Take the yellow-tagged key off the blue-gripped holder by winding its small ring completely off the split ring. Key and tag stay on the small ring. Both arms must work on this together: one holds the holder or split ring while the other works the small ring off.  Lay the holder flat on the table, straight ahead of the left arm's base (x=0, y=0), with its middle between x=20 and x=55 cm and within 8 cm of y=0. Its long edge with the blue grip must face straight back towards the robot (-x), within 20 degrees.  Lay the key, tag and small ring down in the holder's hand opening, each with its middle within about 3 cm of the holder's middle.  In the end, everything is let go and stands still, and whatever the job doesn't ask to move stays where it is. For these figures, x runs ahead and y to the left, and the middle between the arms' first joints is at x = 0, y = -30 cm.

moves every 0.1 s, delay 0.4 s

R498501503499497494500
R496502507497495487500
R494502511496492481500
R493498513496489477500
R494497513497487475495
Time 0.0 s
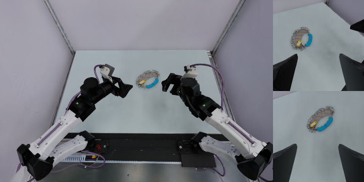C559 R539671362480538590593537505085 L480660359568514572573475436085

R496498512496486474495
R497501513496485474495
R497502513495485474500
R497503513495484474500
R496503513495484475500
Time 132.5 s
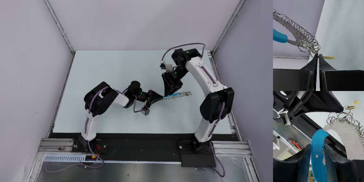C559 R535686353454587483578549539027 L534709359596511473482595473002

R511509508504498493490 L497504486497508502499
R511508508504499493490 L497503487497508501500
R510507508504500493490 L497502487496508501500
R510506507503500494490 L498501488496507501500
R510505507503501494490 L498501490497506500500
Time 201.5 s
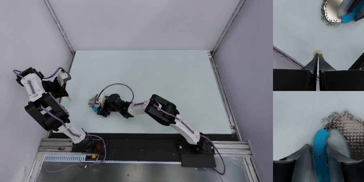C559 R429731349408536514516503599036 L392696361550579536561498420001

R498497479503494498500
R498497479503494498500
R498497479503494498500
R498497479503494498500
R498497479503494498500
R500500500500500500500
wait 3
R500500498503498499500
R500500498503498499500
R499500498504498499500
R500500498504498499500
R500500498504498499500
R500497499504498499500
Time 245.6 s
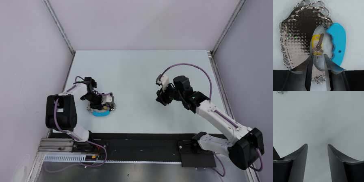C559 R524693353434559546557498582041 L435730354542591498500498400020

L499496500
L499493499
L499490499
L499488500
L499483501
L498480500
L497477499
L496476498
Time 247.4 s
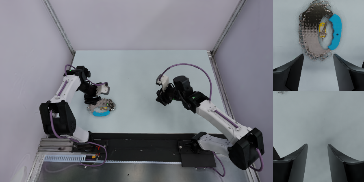C559 R524693353434559546557498582041 L433708357542591501501501400060

L498500498
hold
hold
hold
hold
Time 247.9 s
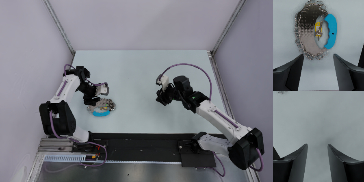C559 R524693353434559546557498582041 L432707355542591498500498400060

hold
hold
hold
hold
hold
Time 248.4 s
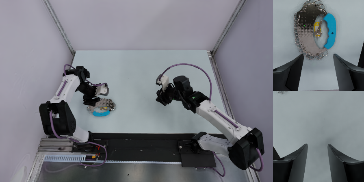C559 R524693353434559546557498582041 L432707355542591497499498400060

hold
hold
hold
hold
hold
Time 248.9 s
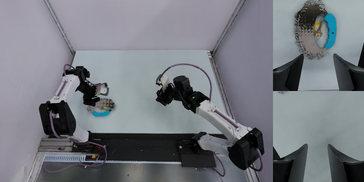C559 R524693353434559546557498582041 L432707355542591498499498400060

done
